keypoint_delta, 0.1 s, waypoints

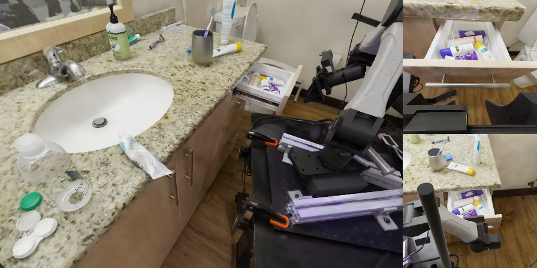R 483 460 703, -64 66 40, 50 -4 87, 74. Camera 359, 4 71 70, 100 -5 0

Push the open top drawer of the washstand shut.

R441515530495492493495502493
